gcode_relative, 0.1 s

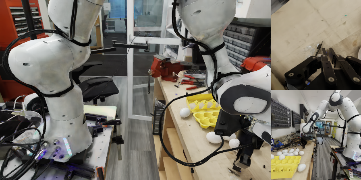R 577 -107 21, -1 2 -100, 56 83 1, 13. Camera 217 -472 489, 3 89 -45, 100 -2 2

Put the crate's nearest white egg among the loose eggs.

G91 G1 X-0.1 Y0.3 Z-0.1 A0.0 B0.0 C0.0 S13.7
